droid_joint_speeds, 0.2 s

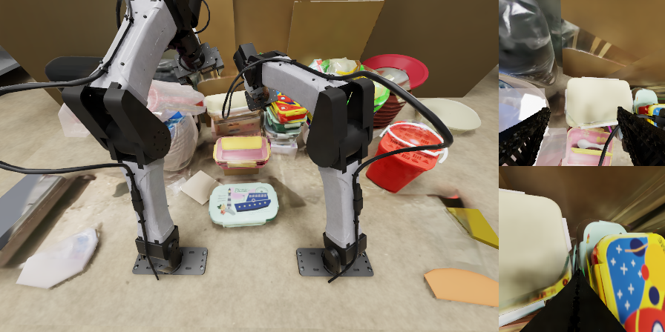R joints 29 121 117 -53 31 10, 499 -49 197, 65 -22 -73, 5 -94 33, 0. L joints -11 117 139 -76 -5 -30, 483 155 303, 60 -2 -80, 28 -93 23, 93. Camera -86 1 553, 62 1 -78, 1 -100 -1

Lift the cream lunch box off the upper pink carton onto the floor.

[0.01, 0.02, 0.03, -0.02, 0.01, 0.01, 1.00, 0.00, 0.00, 0.00, 0.00, 0.00, 0.00, 0.00]
